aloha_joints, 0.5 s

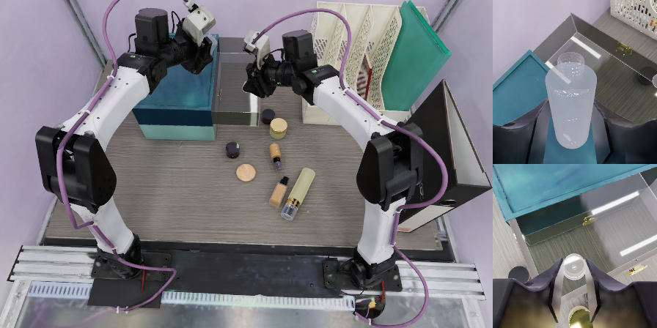R joints 27 114 102 -18 -32 -24, 465 17 217, 42 80 -43, 90 -42 10, 25. L joints -13 103 93 -12 23 25, 514 136 278, 75 -58 -33, -66 -71 -26, 40. Camera -128 7 834, 48 1 -88, 4 -100 1
[-0.228, 1.791, 1.629, -0.205, 0.403, 0.438, 0.46, 0.467, 1.995, 1.774, -0.311, -0.551, -0.412, 0.29]

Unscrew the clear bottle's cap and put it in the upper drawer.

[-0.170, 1.924, 1.653, 0.154, 0.252, 0.240, 0.00, 0.510, 2.161, 1.981, -0.192, -0.230, -0.142, 0.00]
